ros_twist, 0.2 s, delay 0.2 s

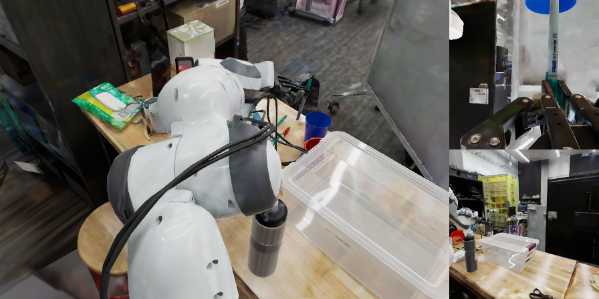R 709 432 230, 85 -36 -38, 38 93 -3, 12. Camera 2 -9 807, 47 52 -71, 74 -68 0

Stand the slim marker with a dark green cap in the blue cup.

twist: {linear: {x: 0.114, y: -0.045, z: -0.080}, angular: {x: 0.00, y: 0.00, z: 0.00}}
gripper: {position: 0.000}
